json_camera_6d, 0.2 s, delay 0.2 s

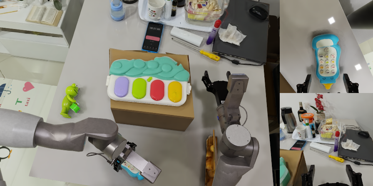R 271 -64 801, 2 -78 63, 100 2 0, 70. L -49 234 821, 11 46 88, -58 75 -32, 70. Camera 927, 0 -40 -92
{"right": {"position": [0.271, -0.064, 0.801], "rotation": [0.009, -0.627, -0.779, 1.000, 0.019, -0.004], "gripper": 0.070}, "left": {"position": [-0.049, 0.234, 0.821], "rotation": [0.807, 0.475, -0.352, -0.580, 0.749, -0.319], "gripper": 0.070}}

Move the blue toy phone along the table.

{"right": {"position": [0.271, -0.064, 0.801], "rotation": [0.009, -0.627, -0.779, 1.000, 0.019, -0.004], "gripper": 0.070}, "left": {"position": [-0.045, 0.257, 0.858], "rotation": [0.807, 0.473, -0.353, -0.580, 0.746, -0.327], "gripper": 0.070}}
